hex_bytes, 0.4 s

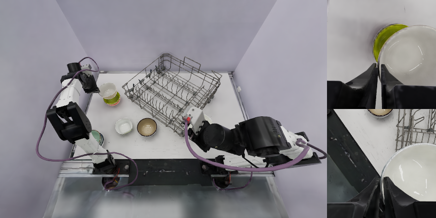R 107 500 175, -57 69 46, 57 -8 82, 4. L -419 687 548, -1 81 59, 96 -16 24, 3. Camera 853, 0 86 51, 100 0 0

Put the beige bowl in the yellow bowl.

800800800800800800FFF7FD8017FF800800800FFF
